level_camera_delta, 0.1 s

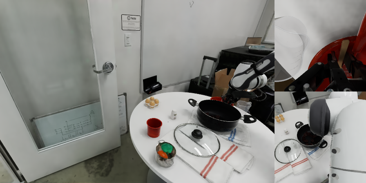R 686 549 848, 1 99 10, -100 0 5, 17. Camera 595, 1 46 89, 100 -2 0

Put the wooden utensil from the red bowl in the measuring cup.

R498502503500500500500
